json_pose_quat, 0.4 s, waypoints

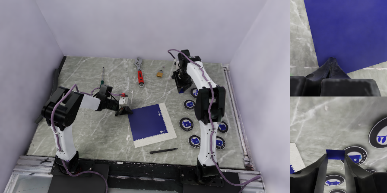R 456 -221 82, 22 3 -97, 26 -97 3, 28. L 319 61 20, 2 -92 -40, -100 -2 0, 0. Camera -133 -42 920, 53 3 -85, 6 -100 1
{"right": {"position": [0.456, -0.221, 0.082], "rotation": [0.002, -0.985, -0.132, -0.113], "gripper": 0.028}, "left": {"position": [0.319, 0.061, 0.020], "rotation": [0.383, 0.596, -0.586, 0.394], "gripper": 0.000}}

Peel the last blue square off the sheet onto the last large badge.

{"right": {"position": [0.488, -0.319, 0.063], "rotation": [-0.019, -0.983, -0.158, -0.089], "gripper": 0.000}, "left": {"position": [0.313, 0.072, 0.000], "rotation": [0.372, 0.631, -0.577, 0.361]}}
